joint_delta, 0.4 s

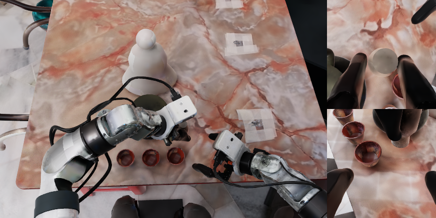R joints -6 -81 27 -26 61 15 24, 243 -122 422, 43 69 -58, 85 -53 -1, 75. L joints -74 25 -52 5 -75 73 3, 302 -66 432, 21 -53 -83, -92 -40 2, 35. Camera 76 -11 1059, 41 -1 -91, -3 -100 0

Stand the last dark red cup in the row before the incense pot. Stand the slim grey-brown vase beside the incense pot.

R578456455546532410528501 L490431503581486485569482
